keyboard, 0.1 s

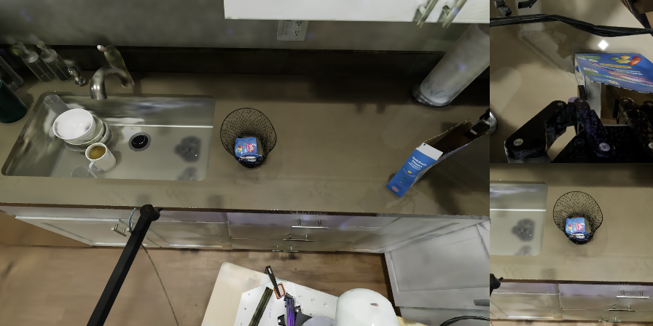R 622 586 411, -1 100 -2, -78 -2 -62, 29. Camera 813, 0 88 47, 100 0 0

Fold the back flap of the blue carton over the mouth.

> a2 r2 s2
